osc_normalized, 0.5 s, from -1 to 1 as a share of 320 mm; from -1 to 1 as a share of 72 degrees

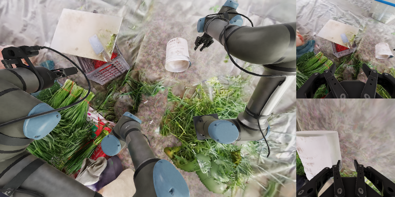R 595 -373 136, -31 41 -86, -12 -91 -39, 50. L 373 365 615, 48 2 -87, 1 -100 -1, 88. Camera 142 -17 1049, 13 11 -99, -14 -98 -13

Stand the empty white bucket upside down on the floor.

[0.014, -0.006, -0.019, 0.013, 0.041, -0.039, -0.14, 0.000, 0.000, 0.000, 0.000, 0.000, 0.000, -1.00]
